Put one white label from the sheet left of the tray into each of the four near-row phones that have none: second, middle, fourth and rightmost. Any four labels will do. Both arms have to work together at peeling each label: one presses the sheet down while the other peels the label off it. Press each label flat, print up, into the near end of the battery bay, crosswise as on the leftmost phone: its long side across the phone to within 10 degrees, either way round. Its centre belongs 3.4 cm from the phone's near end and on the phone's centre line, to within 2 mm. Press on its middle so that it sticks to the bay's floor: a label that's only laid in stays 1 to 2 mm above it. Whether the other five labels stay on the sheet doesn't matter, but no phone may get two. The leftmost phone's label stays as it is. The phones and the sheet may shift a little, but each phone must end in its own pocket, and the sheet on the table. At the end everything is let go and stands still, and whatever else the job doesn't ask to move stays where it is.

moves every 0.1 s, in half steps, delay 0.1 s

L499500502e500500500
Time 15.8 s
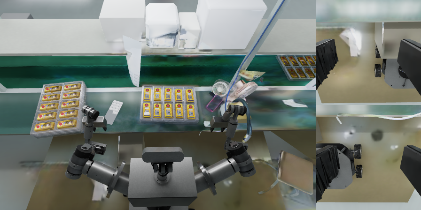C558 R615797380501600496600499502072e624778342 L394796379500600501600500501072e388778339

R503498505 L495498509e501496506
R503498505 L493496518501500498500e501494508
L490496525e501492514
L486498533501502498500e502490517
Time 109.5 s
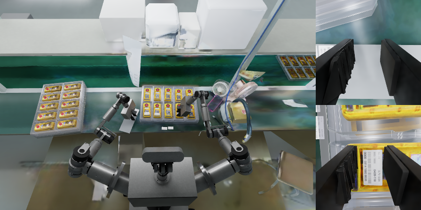C558 R545810423466594501505500600029e594765360 L454819417525597493472500404030e405762360

hold
hold
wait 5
R500500500500500500472
R500500500500500500472
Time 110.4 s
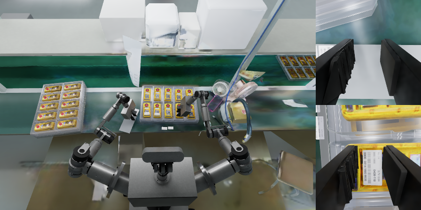C558 R545810423466594502505500600016e594765360 L454819417525597493472500404030e405762360

hold
hold
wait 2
R500504503
R501508506
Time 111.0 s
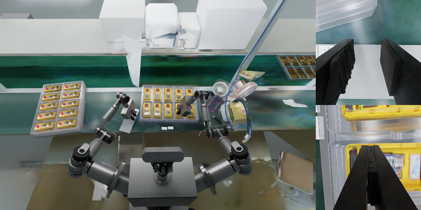C558 R545810423466594502505500600000e594765360 L454819417525597493472500404030e405762360

R502510504
R502512501
R500508500
hold
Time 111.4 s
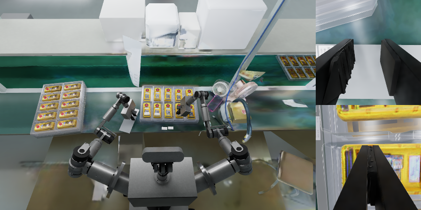C558 R545812424465594502505499600000e594765360 L454819417525597493472500404030e405762360

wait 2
R500488500
R500476500
R502474501
R502472501500500500530
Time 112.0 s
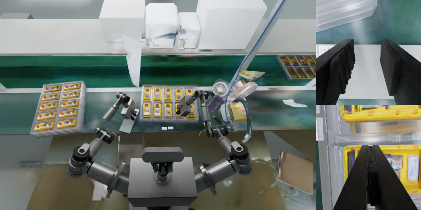C558 R545810424465594502504500600000e594765361 L454819417525597493472500404030e405762360

R500472500500500500530
R499474502500500500510
R500474503
R502482501
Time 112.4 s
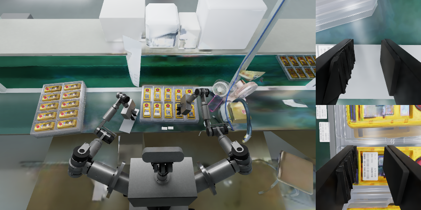C558 R545805423465594501504500600030e593763362 L454819417525597493472500404030e405762360

R500494500
hold
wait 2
R482502488e492508491
R437506454500500503500e474526471
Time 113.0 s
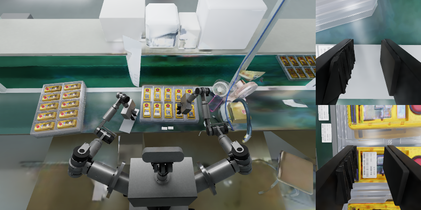C558 R544802424466594502504500600030e592763362 L454819417525597493472500404030e405762360

R389508412501500508500e456544446
R366502383500498513500e446550430
R379492383500496513500e450542431
R422492418500496510500e468526454
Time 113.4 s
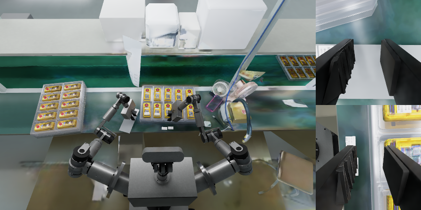C558 R525802408461592503505500600030e585769354 L454819417525597493472500404030e405762360

R468498464e488510480
R495500493
hold
hold
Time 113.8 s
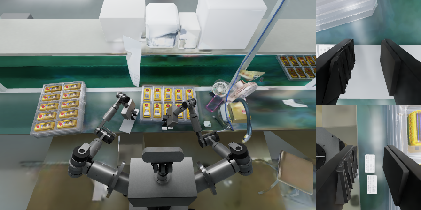C558 R514801397456590501503500600030e581773347 L454819417525597493472500404030e405762360

hold
R499528502e505508491
R498586506e513526472
R500628503e520534457
R505608494e517528463
R505548494e508512484
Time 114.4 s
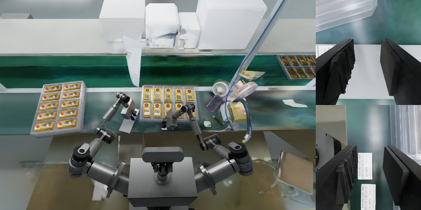C558 R515819398456590502504500600030e583777342 L454819417525597493472500404030e405762360

R503510497
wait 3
R498502499
R497504497
R497506497
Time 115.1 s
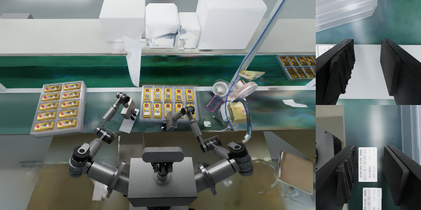C558 R515824398457590501504500600030e584779340 L454819417525597493472500404030e405762360

R497506497
R497504497e512500507
R497504497e515500510
R501506498
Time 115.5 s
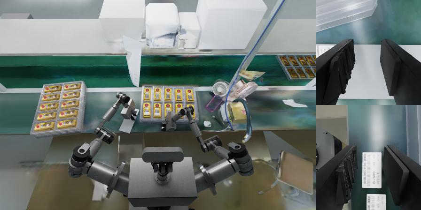C558 R513824396456590501503500600030e585779340 L454819417525597493472500404030e405762360

R502504501
R499504502
R498504499
R500506500
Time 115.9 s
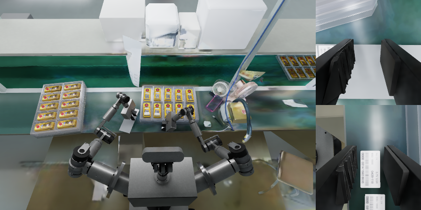C558 R514825397456590501503500600030e586779341 L454819417525597493472500404030e405762360

R500506500e512500507
R500504500e514500509
R502504501
R500506500
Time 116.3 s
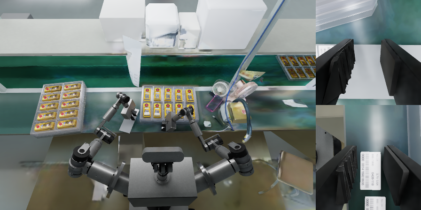C558 R513826397456590501503500600030e588779342 L454819417525597493472500404030e405762360

hold
hold
hold
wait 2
R500502500500500500487
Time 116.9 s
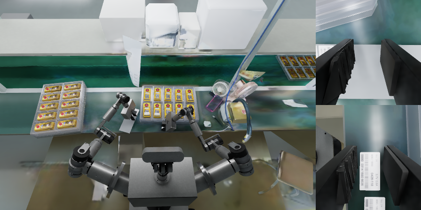C558 R513826397455590501503500600029e588779342 L454819417525597493472500404030e405762360

R500502500500500500487
R501502498500500500495
R501502498500500500495
R500502500498500499494
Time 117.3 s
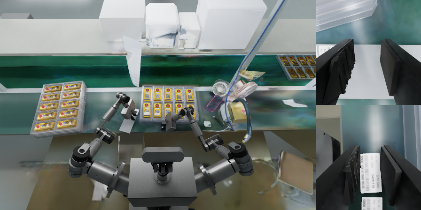C558 R513826398455589502504499600023e588779342 L454819417525597493472500404030e405762360

R500502500498500499504
hold
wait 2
R501490498500500500509
R501478498
